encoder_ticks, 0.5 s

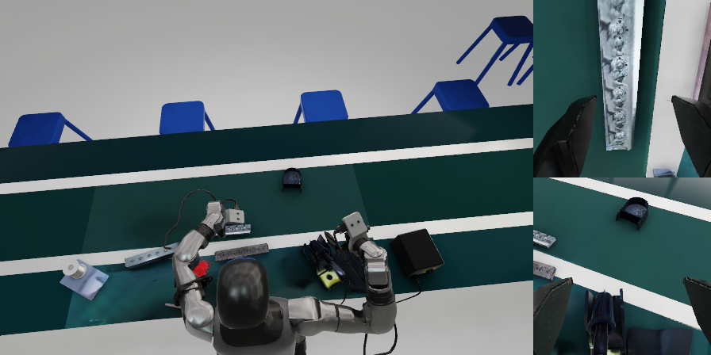R joints 12 -76 -73 -21 73 81 35, 233 -275 264, 76 32 -57, 38 -93 -2, 82. L joints -90 35 -79 34 -5 38 -75, 347 103 56, -2 -2 -100, -100 0 2, 57. Camera -98 -43 1153, 51 -3 -86, -9 -100 -2
2181,1187,1212,1808,2878,2965,2450,82,1029,2446,1147,2438,1992,2482,1196,57

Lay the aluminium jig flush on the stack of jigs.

2181,1187,1212,1808,2878,2965,2450,82,991,2363,1100,2569,2033,2440,1165,58
